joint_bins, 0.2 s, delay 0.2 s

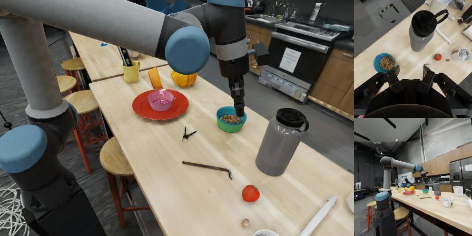R joints -229 -83 100 -124 -94 9, 478 -370 198, 13 -25 -96, -86 -52 2, 69. Camera -4 -547 522, 60 52 -61, 66 -75 0

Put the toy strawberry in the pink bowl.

113 139 125 133 131 128 209
